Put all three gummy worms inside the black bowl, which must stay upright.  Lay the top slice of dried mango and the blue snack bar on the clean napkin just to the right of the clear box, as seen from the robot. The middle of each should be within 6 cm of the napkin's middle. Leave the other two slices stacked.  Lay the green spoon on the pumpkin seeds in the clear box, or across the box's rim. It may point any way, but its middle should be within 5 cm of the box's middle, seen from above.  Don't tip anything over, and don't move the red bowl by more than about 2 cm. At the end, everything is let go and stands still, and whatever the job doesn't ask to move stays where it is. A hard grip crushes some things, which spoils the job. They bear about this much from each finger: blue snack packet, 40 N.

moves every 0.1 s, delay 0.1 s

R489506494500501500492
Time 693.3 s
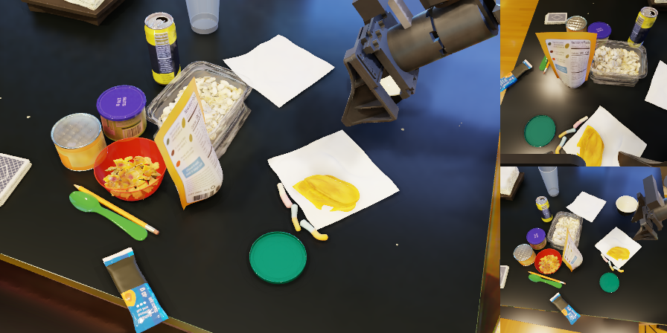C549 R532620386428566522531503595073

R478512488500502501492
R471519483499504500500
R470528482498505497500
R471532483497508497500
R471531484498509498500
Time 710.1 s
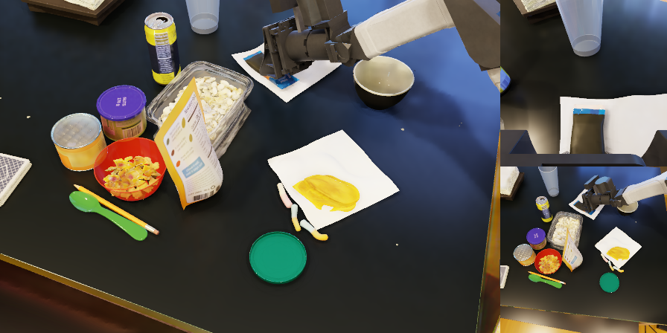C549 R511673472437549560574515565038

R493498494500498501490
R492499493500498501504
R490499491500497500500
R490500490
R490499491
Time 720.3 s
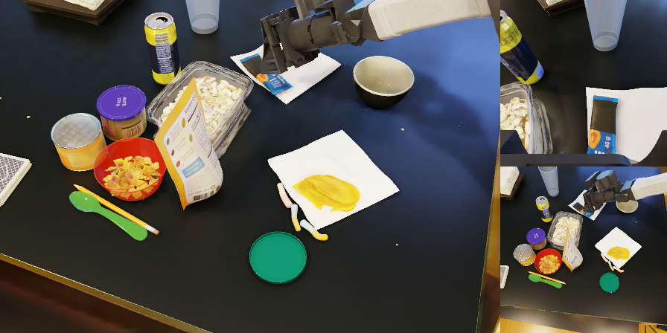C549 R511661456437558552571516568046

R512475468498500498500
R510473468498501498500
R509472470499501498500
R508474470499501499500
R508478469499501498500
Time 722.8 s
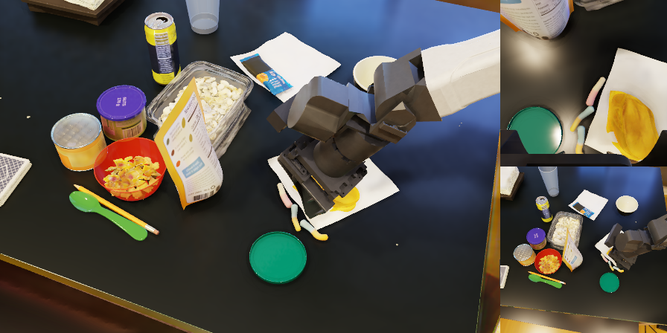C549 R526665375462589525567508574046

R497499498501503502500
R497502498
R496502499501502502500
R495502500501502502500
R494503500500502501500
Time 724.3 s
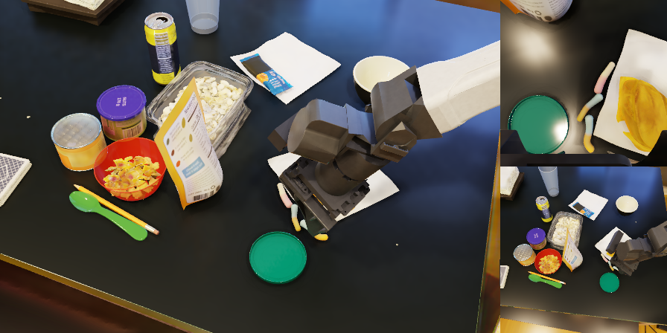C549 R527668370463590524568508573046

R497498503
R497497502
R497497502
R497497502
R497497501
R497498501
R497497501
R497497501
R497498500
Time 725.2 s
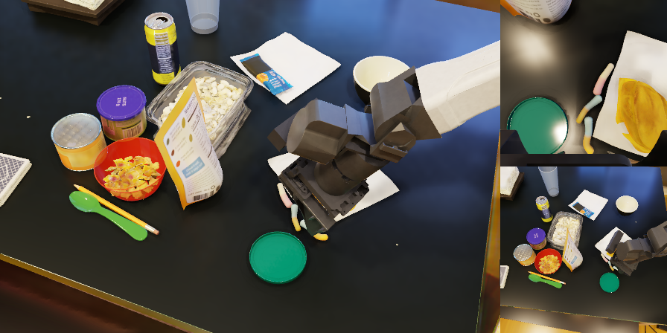C549 R527668371463590525568508572046

R498498500
hold
hold
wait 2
R501509500500499500480
R502515501500500500480
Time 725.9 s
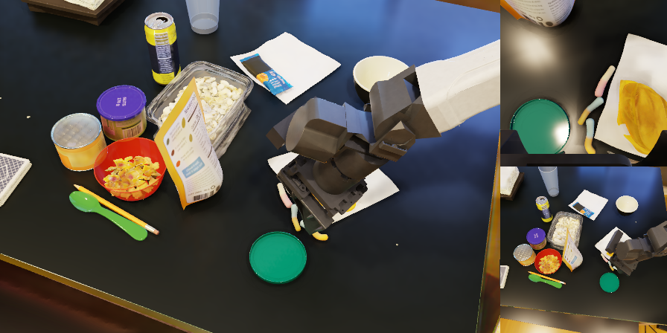C549 R526668371462589525568509572041

R506521501500500498490
R514526501500500495508
R517526501500500494500
R516523501500500495500
R514520502500500496500
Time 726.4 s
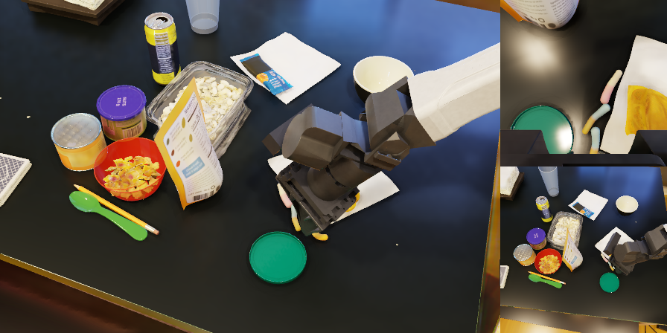C549 R524672371459588525568510573027

R515520502500500496500
R516520502500500495500
R516519502500500495500
R515516503500500495500
R514513503500500495500
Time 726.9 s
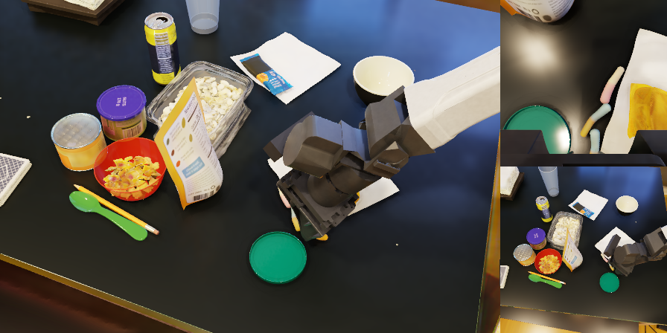C549 R524675371459588525568511573027

R514512502500500495500
R514512502500500495500
R514512502500500495500
R514512502500500495500
R514512502500500495500
R513511501500500496500
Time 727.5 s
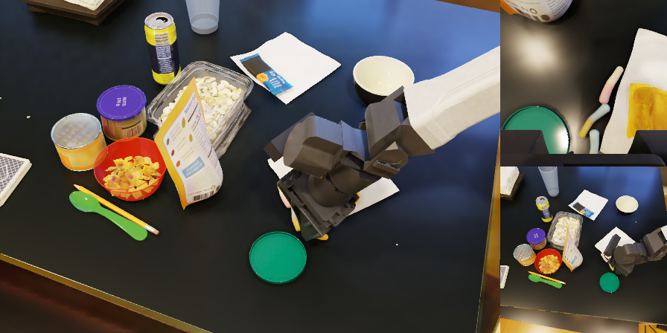C549 R524676372460588526568510572027

R511510499499499496500
R504503499
R504503499
R504503499
R504503499
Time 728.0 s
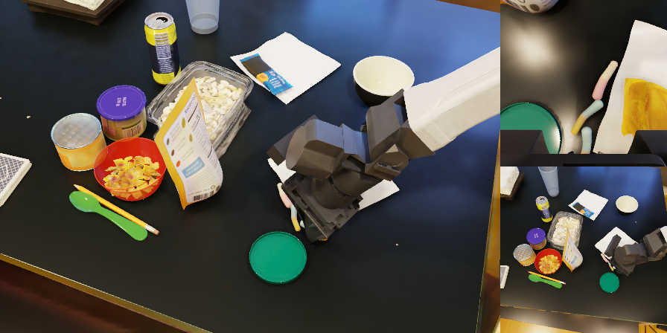C549 R526677372462589526569508572027

R502501499499500500472
R499498500500500500472
R496497497498500502487
R495497496498500502489
R489484496499500507490
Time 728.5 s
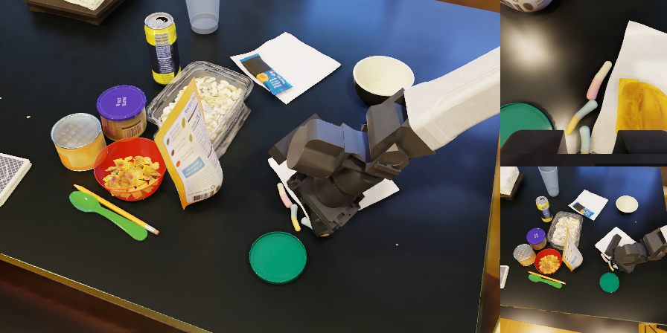C549 R527678373463589528569506572010

R482470497499500511490
R489459506499500511490
R497449514499500510490
R504449524499500508490
R506454528500498508490
R507461529500497507490
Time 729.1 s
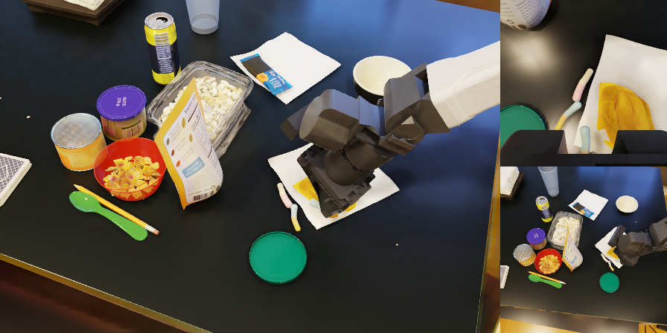C549 R531670379462588527570508570010

R509464529500496506490
R512468530499495504490
R512471532499495504490
R510471533500494504490
R507469534500494505490
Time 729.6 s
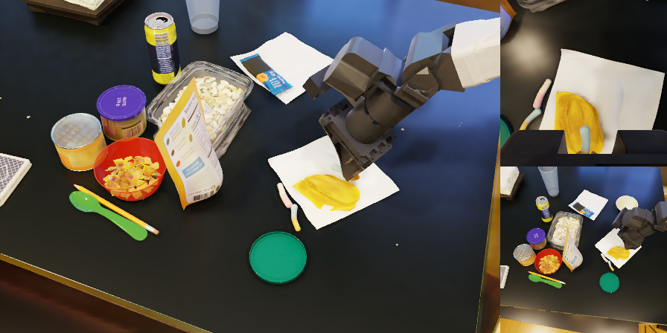C549 R541665393465590525572508569010

R506469535501493505490
R506470537501493505490
R507472537501493504490
R508475538501493503490
R508479538501493502490
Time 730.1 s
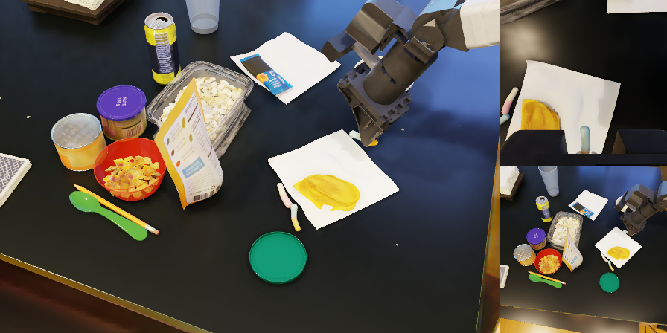C549 R549660407467592522571509570010

R509482538501493501490
R509482539501493501490
R509482541502494501490
R509482542502494500490
R509483542502494500490
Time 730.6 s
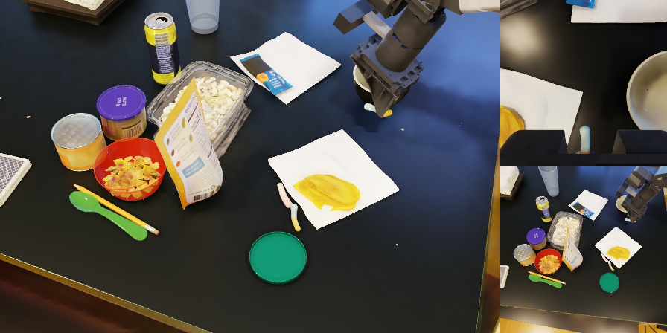C549 R558659422471594518570508571010

R509485543502493500490
R510486543502494500490
R509487544503494499490
R509489544503494499490
R504495543503494499490
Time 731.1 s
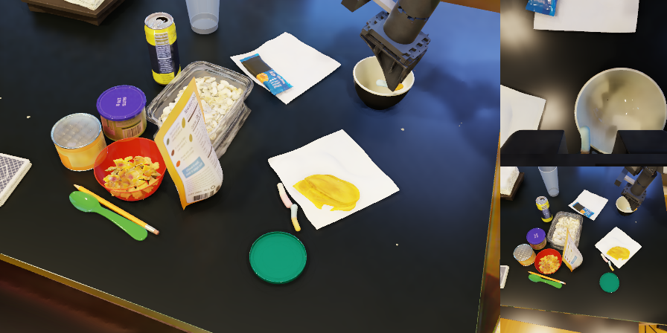C549 R564659436476596514568507573010

R501502542503494498490
R493510529503495499490
R488513517503496499490
R486511511504497500490
R488504509504498500490
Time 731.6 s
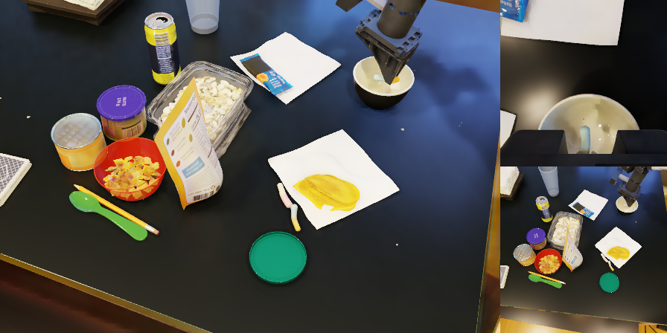C549 R566666448479597511565505575010

R490504505503498500490
R490505503503498500490
R490506502503498500490
R492507499
R493508498
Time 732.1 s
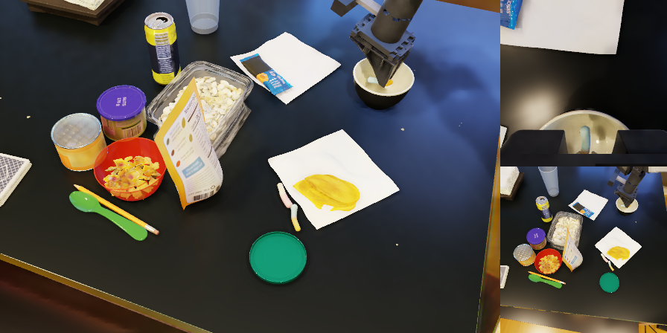C549 R564669450479597513565504576010

R493507499
R493507499
R493506499
R493503498
R493501498
